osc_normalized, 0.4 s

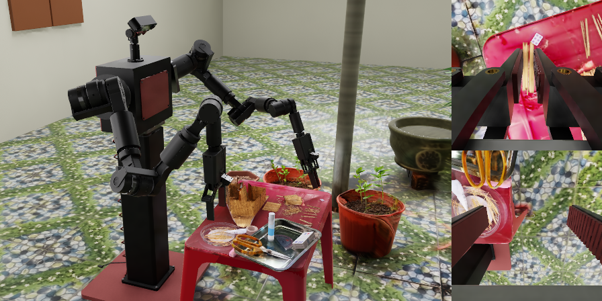R 451 -426 183, 2 2 -100, -2 -100 -2, 86. L 671 189 60, 38 -14 -91, -31 -95 1, 12. Camera 939 -1676 886, -32 88 -34, 94 34 0

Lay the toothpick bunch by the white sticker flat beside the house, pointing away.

[0.000, 0.000, 0.000, 0.000, 0.000, 0.000, -1.00, -0.633, 0.047, 0.031, 0.002, -0.001, 0.190, 0.87]
